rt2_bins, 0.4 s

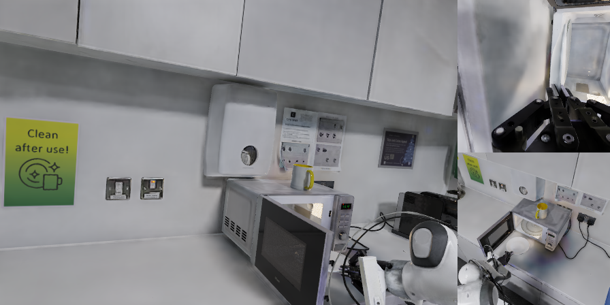R 441 177 82, 93 -4 -37, 37 -1 93, 7. Camera -123 937 480, 87 -49 -9, -48 -87 11

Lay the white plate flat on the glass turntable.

0 158 128 147 128 128 120 255
